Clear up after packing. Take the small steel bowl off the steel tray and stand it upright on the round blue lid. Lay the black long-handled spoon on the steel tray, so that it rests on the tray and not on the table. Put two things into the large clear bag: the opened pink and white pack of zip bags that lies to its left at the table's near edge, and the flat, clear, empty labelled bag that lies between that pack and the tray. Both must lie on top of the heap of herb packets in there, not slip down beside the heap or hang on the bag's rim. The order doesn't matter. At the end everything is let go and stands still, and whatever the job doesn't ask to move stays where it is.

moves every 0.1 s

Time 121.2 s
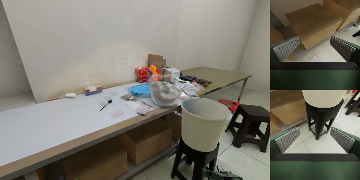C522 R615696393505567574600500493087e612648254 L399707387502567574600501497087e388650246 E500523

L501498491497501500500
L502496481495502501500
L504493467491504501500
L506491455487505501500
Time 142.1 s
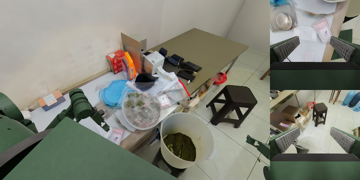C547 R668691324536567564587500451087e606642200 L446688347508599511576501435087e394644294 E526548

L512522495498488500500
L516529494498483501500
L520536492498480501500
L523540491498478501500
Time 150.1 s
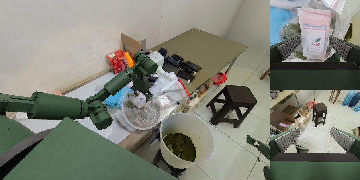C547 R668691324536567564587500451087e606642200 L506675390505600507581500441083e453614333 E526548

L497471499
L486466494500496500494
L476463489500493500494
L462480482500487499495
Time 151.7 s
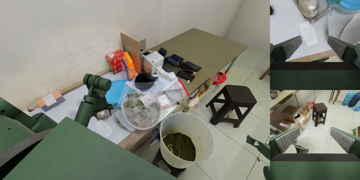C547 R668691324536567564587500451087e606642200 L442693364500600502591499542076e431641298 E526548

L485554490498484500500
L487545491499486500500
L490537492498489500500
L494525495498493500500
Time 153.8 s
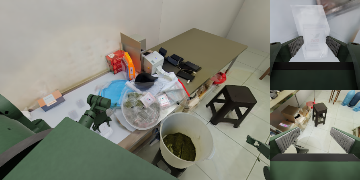C547 R668691324536567564587500451087e606642200 L436725361499600500579501561066e426643286 E526548

L500500500500500500494
L500499500500500500495
L500499500500500500495
L500499500500500500494
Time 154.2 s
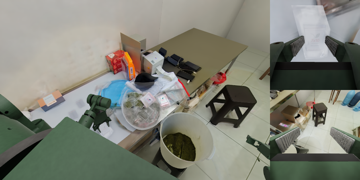C547 R668691324536567564587500451087e606642200 L436724361499600500579501561061e427643286 E526548

L500499500500500500494
L500498500500500500495
L500499500500500500495
L500500500500500500507
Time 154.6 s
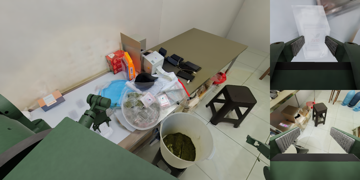C547 R668691324536567564587500451087e606642200 L436724360499600500579501561061e427643286 E526548

hold
hold
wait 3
L500491500
L500482500
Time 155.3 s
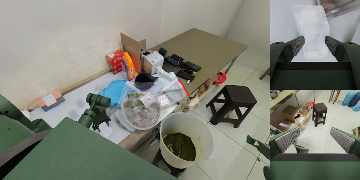C547 R668691324536567564587500451087e606642200 L436721360499600500579501561061e427643287 E526548

L502475501501504499500
L503470502501507498500
L504458504500511498500
L506447506500516497500
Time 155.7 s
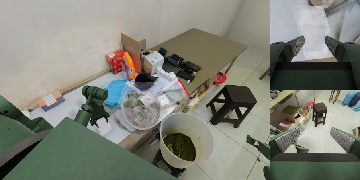C547 R668691324536567564587500451087e606642200 L437705361502600499587499549061e428642292 E526548

L507442508501518497500
L507439508501518497500
L509439510501518496500
L511439512501519496500
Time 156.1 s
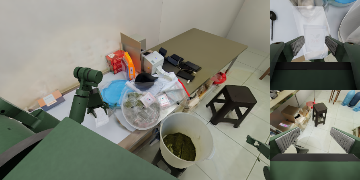C547 R668691324536567564587500451087e606642200 L441678363507600498598494521061e430638308 E526548

L521446519501522496500
L531452527502524495500
L539466533501523495500
L546480537501522496500
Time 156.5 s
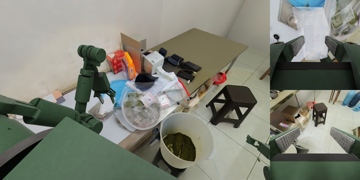C547 R668691324536567564587500451087e606642200 L457661375513599495598486485061e436627328 E526548

L547490537501520497500
L548498538500519497500
L548500538500518497500
L547499537501518497500
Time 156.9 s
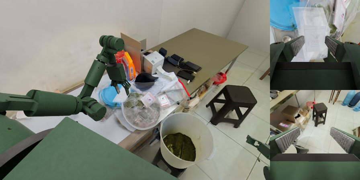C547 R668691324536567564587500451087e606642200 L479661391516598491588482456061e440615340 E526548

L539507531500516497500
L532514526500513498500
L518524515500507499500
L504532505
